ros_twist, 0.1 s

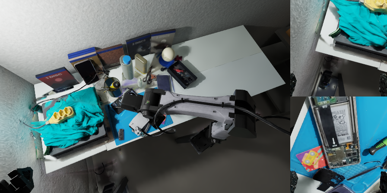R 251 -93 104, 6 -2 -100, 96 29 5, 94. L 276 358 308, 46 0 -89, 3 -100 1, 94. Camera 147 -1 768, 27 -19 -94, -56 -83 1

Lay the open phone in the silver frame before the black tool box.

right_twist: {linear: {x: -0.001, y: 0.035, z: -0.020}, angular: {x: -0.01, y: 0.01, z: 0.23}}
right_gripper: {position: 0.094}
left_twist: {linear: {x: 0.000, y: 0.000, z: 0.000}, angular: {x: 0.00, y: 0.00, z: 0.00}}
left_gripper: {position: 0.094}
